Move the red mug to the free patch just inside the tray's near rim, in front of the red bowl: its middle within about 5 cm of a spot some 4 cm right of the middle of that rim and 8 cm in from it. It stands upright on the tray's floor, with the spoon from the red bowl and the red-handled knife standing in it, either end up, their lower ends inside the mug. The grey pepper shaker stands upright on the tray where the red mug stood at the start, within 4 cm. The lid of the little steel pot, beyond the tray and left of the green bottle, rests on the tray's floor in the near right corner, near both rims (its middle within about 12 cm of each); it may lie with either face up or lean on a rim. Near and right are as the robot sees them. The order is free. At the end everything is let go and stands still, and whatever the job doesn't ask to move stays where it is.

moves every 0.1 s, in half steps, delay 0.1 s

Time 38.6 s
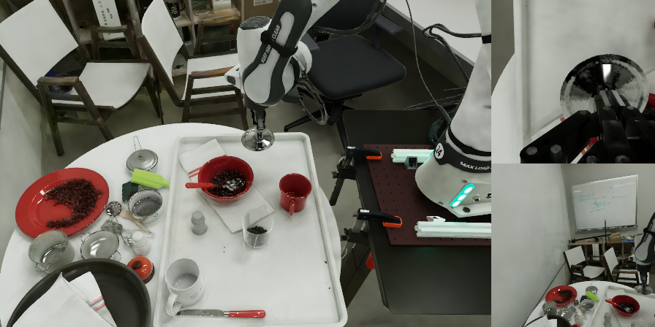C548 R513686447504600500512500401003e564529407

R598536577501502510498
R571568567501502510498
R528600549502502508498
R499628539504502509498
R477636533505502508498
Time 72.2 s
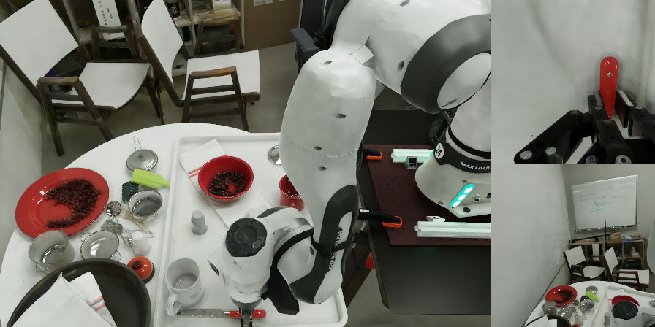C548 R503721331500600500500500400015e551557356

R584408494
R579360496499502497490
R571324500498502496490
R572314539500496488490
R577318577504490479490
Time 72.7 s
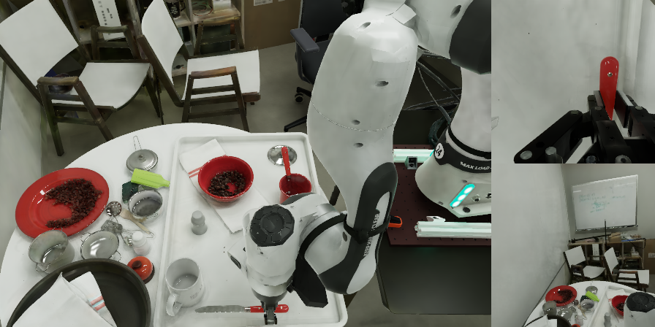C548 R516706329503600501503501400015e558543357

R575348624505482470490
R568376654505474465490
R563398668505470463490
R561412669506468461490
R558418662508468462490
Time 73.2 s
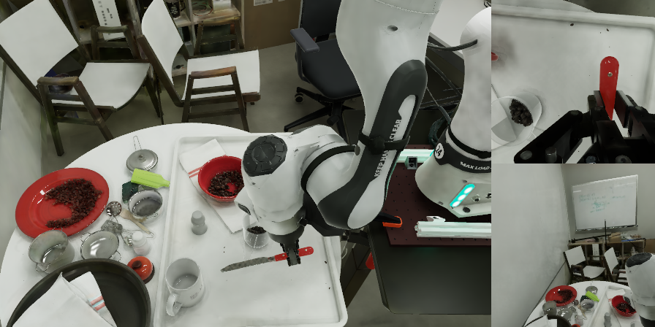C548 R529682353524597507517503401015e571522373

R553422659509466463490
R548426663514462464490
R544432670516460463490
R540440675519458462490
R535446679521458463490
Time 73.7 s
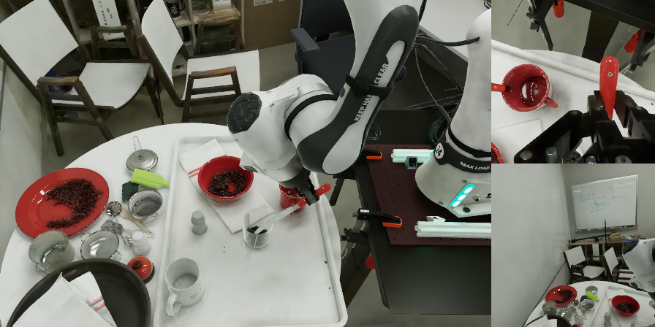C548 R542670383547586521539501408015e578516383

R527456674524458466490
R519462664525460468490
R512470645523462472490
R507478630522466473490
R501486610518470479490
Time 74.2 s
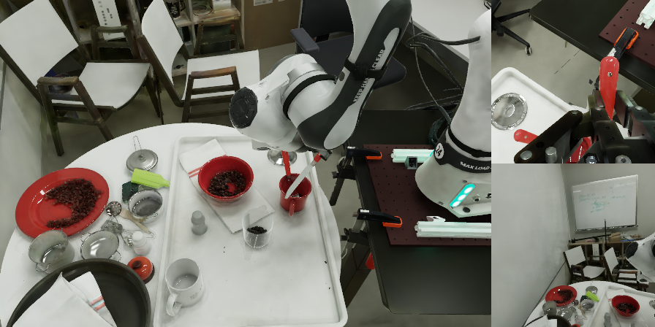C548 R551662413557569544561501420015e578515386

R498492596516476482490
R493496574513480487490
R488498559512486493490
R484500540509490496490
R482500529507492500490
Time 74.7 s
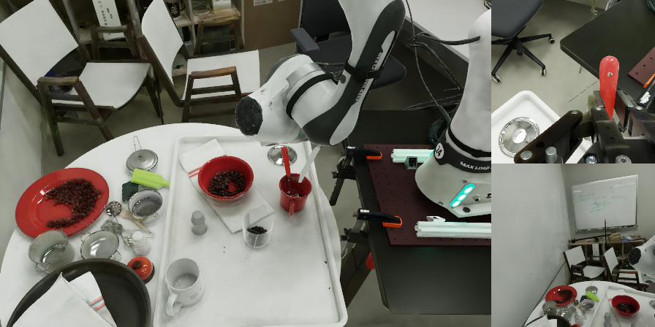C548 R554660426559559556570498428015e576517387

R480500520504494500490
R478500519503496502490
R478502517505496503490
R478502517505496503490
R479502515504498505490
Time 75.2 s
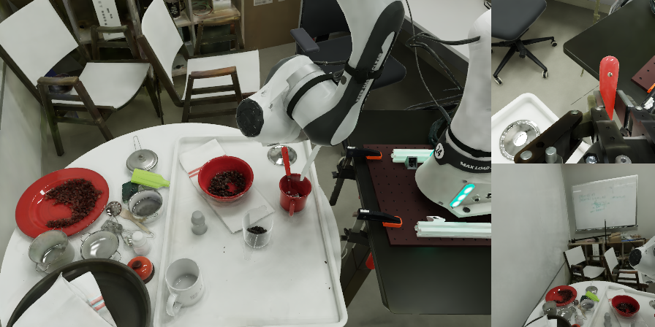C548 R554659428558557558571498430015e575517387

R484504511
R488504507
R493504503
R496504500
R499504497
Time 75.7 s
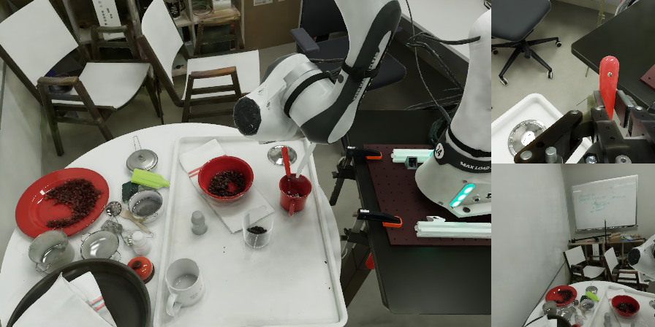C548 R552659430557557559572500430015e575517388

R499504497
hold
hold
hold
hold
hold
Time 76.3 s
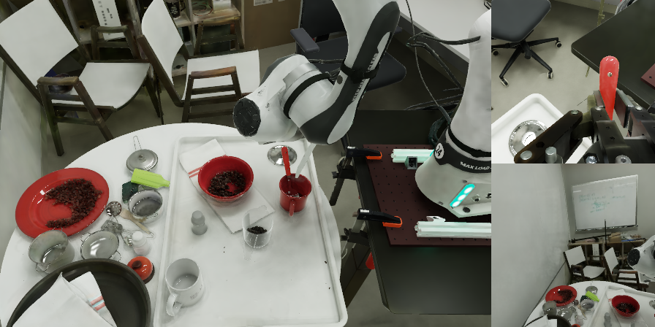C548 R552660430557557559571501430015e574518388

hold
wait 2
R499522497
R499546494497498501490
R497570493496500502490
R495586492496500502490
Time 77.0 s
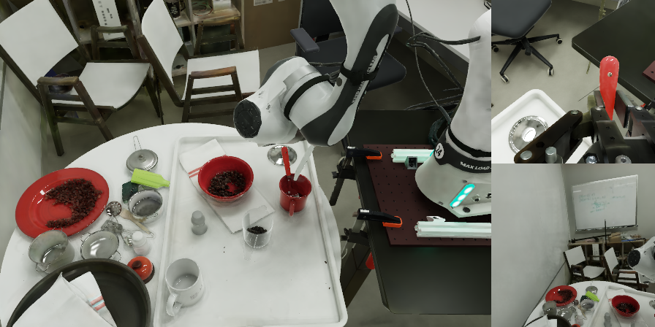C548 R551663429556559558572501431015e572519388

R493592496496500502490
R489594498496500502490
R490584501496502502490
R489576502
R492562505498502503490
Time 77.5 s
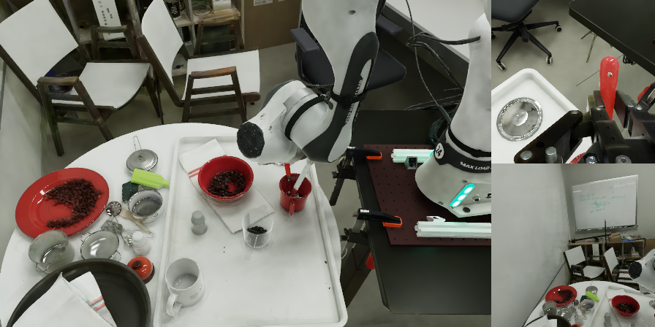C548 R551678426554562557572500431015e563527387

R491550506
R494540506498502503490
R495532508
R495520508
R496512510
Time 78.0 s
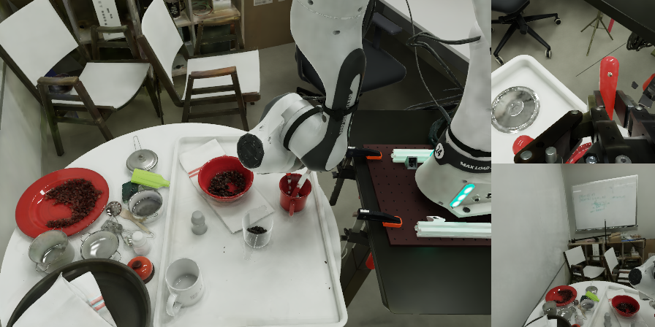C548 R550687426553564556572500431015e557533387

R496506510
R497502508
R497502508
R499502509
R500502507
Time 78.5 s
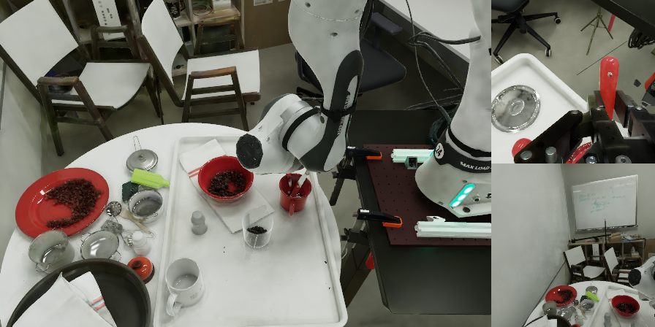C548 R549687426553564555572500431015e557534388

hold
hold
hold
hold
hold
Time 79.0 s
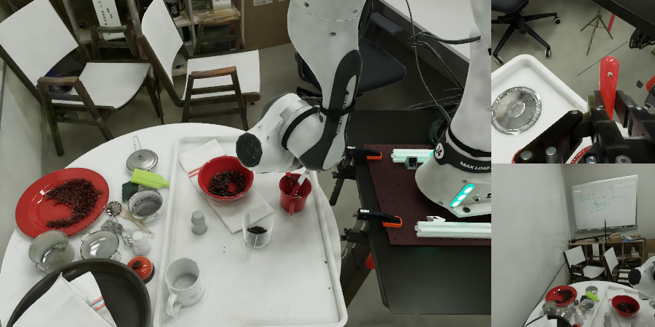C548 R550688427553564555572500430015e556534388

R499498497500500500520
R499498497500500500520
R499498497500500500520
R499498497500500500512
hold
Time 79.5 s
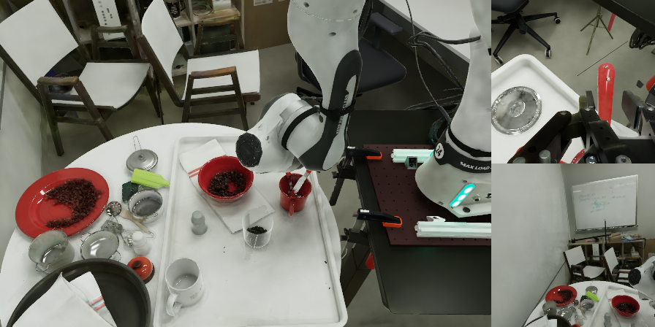C548 R549688427553564555572500430034e556534388

hold
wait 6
R488476485
R477452473
R461420456
R452392446
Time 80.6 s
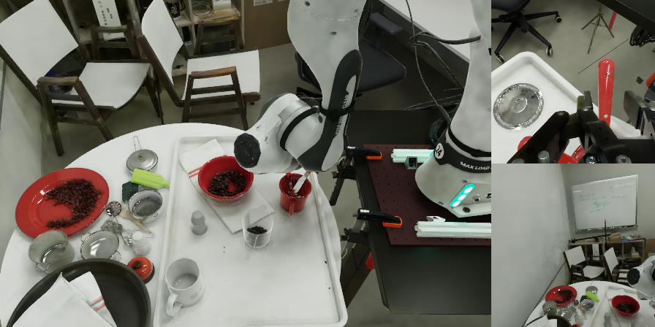C548 R547686425553565555572501430035e558533387

R453386447
R462392452
R478416464
R489438476496500495500
R500462488497500493500
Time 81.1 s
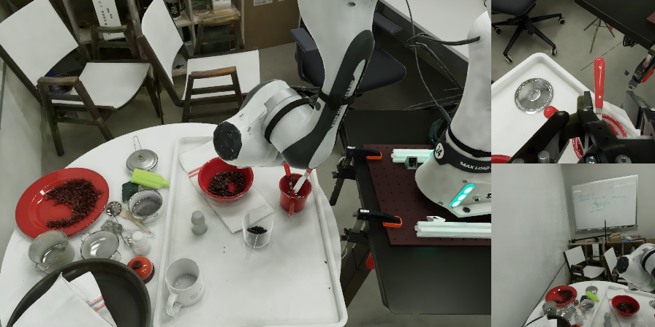C548 R538670417551565556572503431035e565525384

R506476494497500493500
R509484496497502493500
R509486496497502493500
R509486496497502493500
R509486496497500493500
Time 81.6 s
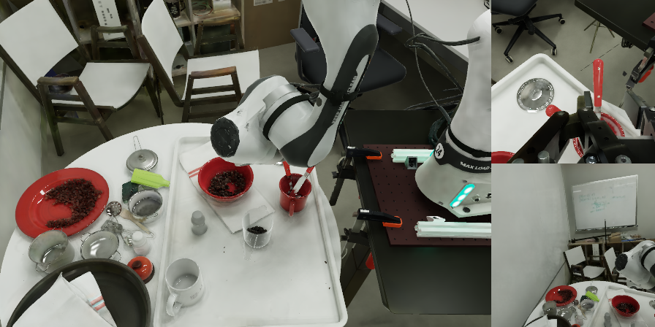C548 R537668416551565556572503431035e567523384

R507488497
R502490497
R501494498
hold
hold
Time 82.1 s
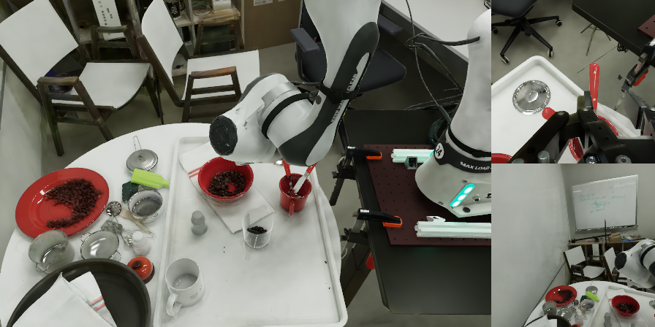C548 R538666415553564555572500431035e568523384

hold
hold
hold
hold
hold
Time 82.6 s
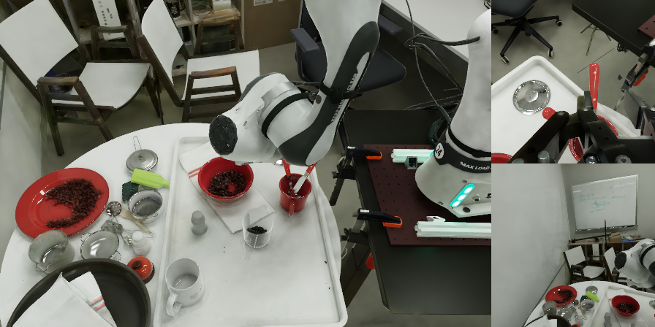C548 R538666415553564555572500431035e568523384

hold
hold
hold
hold
hold
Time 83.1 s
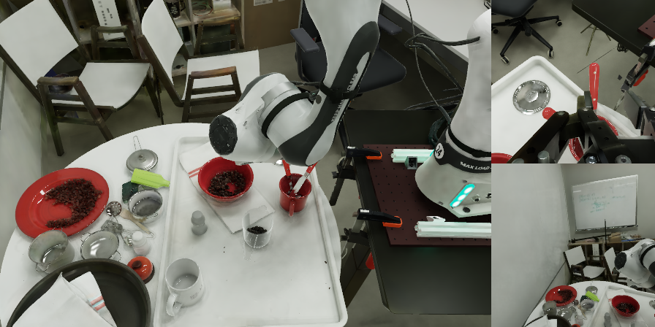C548 R538666415553564555572500431035e568523384

hold
hold
hold
hold
hold
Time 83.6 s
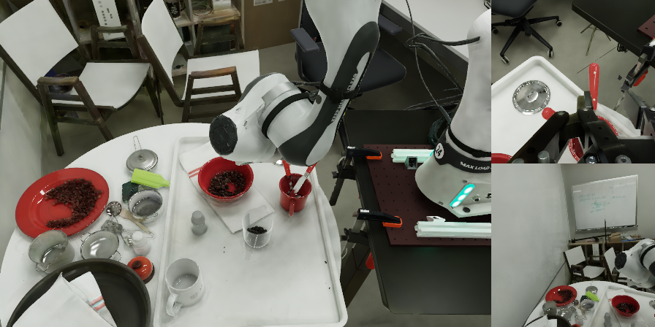C548 R538666415553564555572500431035e568523384

done
